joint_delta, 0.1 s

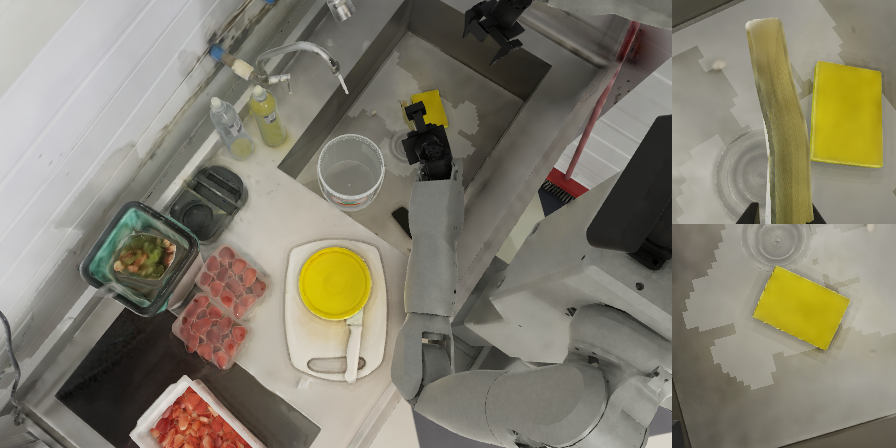R joints 15 -70 2 104 -9 -21 66, 438 -427 293, 11 40 -91, 96 -27 -1, 89. L joints 18 13 -62 -94 55 40 -35, 454 -211 184, 47 -48 -74, -57 -81 17, 17. Camera 319 330 1499, 12 -18 -98, -82 -58 0

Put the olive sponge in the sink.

R499500498498497502502500 L525472478603476449554485
